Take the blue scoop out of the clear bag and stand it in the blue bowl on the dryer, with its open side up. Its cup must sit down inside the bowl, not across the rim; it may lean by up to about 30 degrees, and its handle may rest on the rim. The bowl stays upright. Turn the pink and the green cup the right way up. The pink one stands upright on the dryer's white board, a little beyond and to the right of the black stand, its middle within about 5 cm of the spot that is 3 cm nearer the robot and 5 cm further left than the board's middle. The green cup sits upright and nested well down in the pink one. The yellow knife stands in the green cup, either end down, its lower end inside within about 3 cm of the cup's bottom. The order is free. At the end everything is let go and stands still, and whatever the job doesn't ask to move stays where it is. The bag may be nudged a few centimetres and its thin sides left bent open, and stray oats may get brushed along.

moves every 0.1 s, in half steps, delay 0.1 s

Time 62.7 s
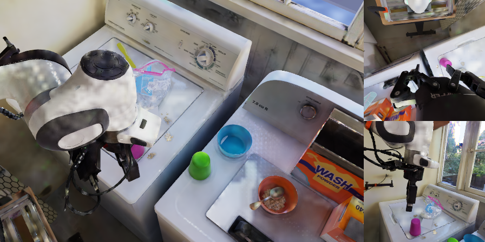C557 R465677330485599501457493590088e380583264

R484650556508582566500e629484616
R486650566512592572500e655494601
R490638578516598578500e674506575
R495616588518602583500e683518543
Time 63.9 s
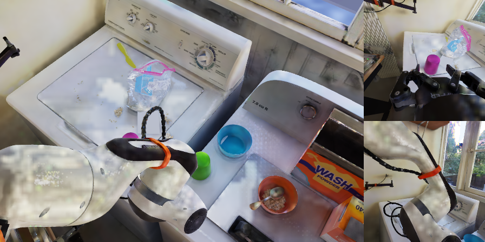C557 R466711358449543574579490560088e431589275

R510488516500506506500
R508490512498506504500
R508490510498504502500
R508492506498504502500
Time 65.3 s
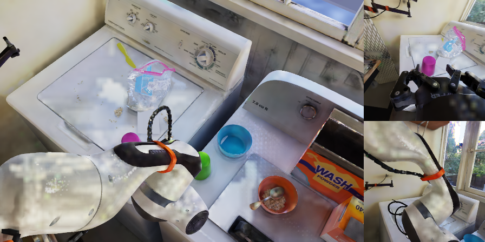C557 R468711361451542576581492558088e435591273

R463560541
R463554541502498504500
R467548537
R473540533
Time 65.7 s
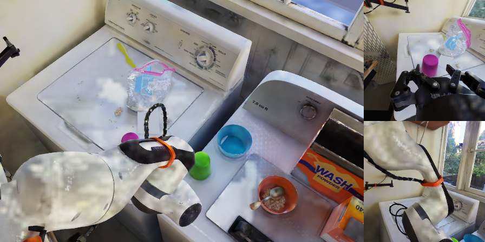C557 R463718367450543575582495557088e439594274

R477534527
R481528523
R485524522
R485520520
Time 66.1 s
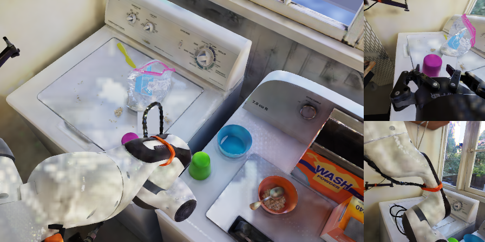C557 R461722370450542575582495557088e443596274

R487518518
R487518518
R487518520
R489516518
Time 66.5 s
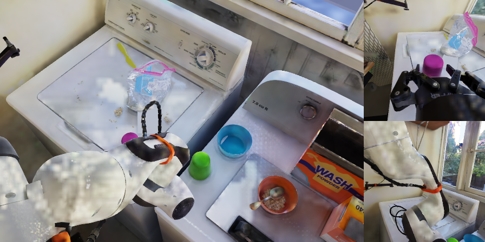C557 R460723372450542575582495557088e444597275

R492514514
R494510510
R496510508
R498508506
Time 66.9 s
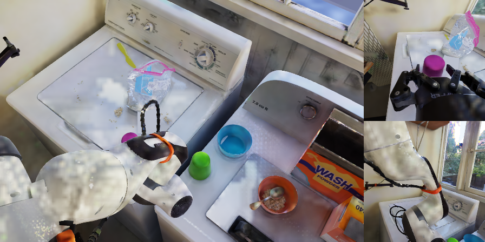C557 R459724373449542575581494558088e445598275

R500506504
R500504500
R502504498
R502502496
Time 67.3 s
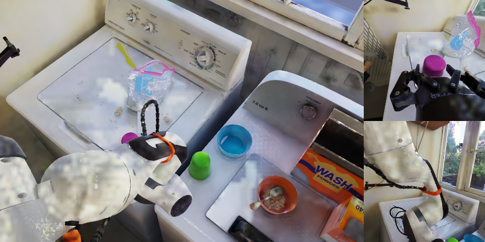C557 R458725374449541576581493558088e446598275

hold
hold
hold
hold
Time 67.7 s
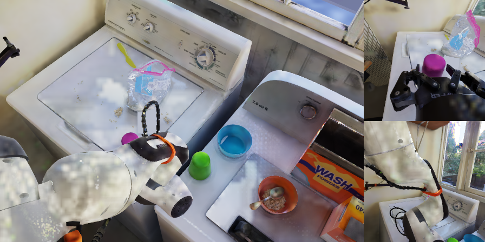C557 R459725373449541576581493558088e446599275

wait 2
R498498498500500500460
R498498498500500500460
R498498498500500500460
R498498498500500500460
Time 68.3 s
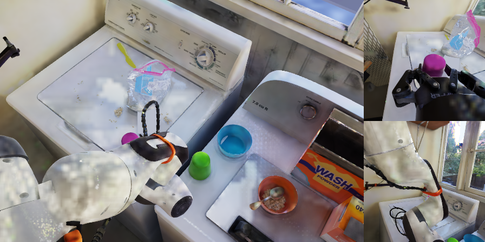C557 R459725373449541576581493558066e446599275

R498498498500500500460
R498498498500500500460
R498498498500500500460
R498498498500500500460
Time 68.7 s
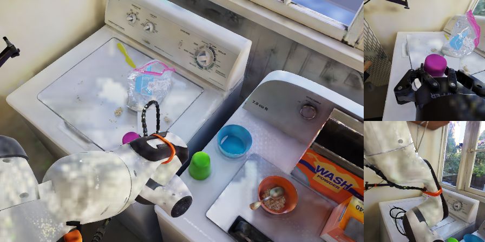C557 R459725373449541576581493558065e446598275

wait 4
R498454498
R498410498
R502374496
R502356490494500498490
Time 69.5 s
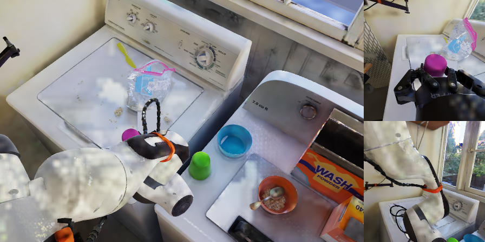C557 R459716375449538577581492558065e440595276

R521376479488500498490
R539404469486502498490
R561446464486502500490
R579474462488502504490
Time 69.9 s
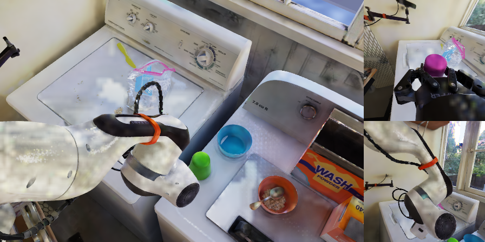C557 R464699373450542576581491558065e426587279

R591494463490500506490
R599500465494500508490
R605504467496498510490
R607506471496498510490
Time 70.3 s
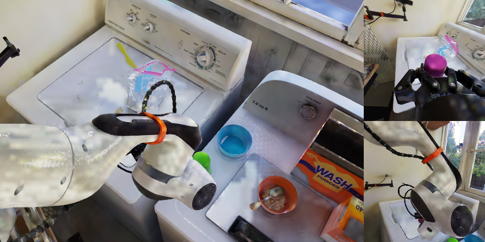C557 R476697367451546574581493558065e427588277

R609508473496498510490
R611508473496498510490
R609510473496498510490
R611512473496500508490
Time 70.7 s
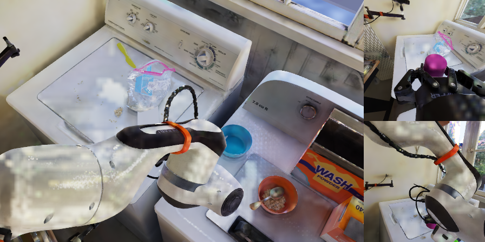C557 R490696362451547573581495558065e436592272

R611514473496500508490
R605516473496498508490
R583518480496498508490
R572520484496498508490
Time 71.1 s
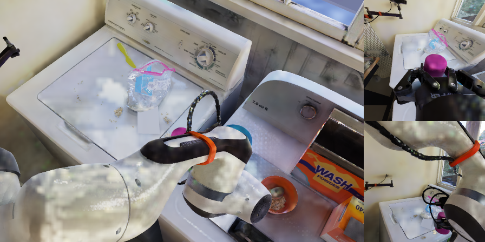C557 R503695358451548573581496558065e444597269

R564522488496498508490
R560522488496500506490
R556524488496500506490
R548524487494500506490
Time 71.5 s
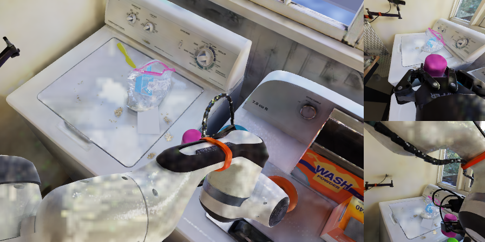C557 R510695357450548572581497558065e448601268

R542526487494500506490
R538526487494500506490
R536526487496500506490
R536526487496500506490
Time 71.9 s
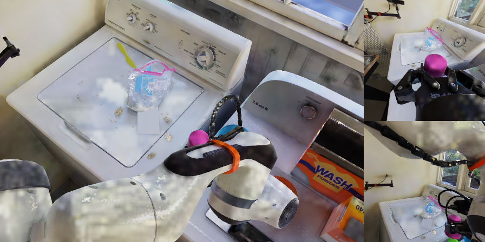C557 R513695356450548572581497558065e451603267

R536528487496500506490
R530528489494500506490
R524528491494500506490
R520528491494500506490
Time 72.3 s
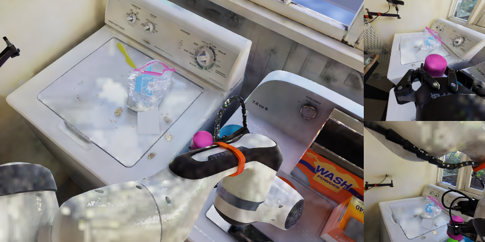C557 R516694356450548572581497558065e452604267

R518528491496500506490
R516528490496500504490
R514526492
R510518496
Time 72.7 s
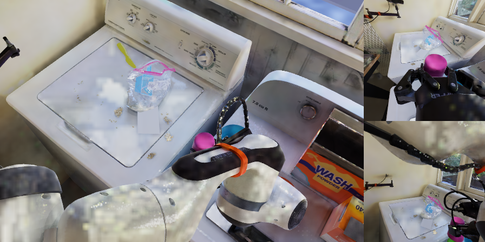C557 R517697355449549571581499559065e454606267

R506510500
hold
hold
R498494500
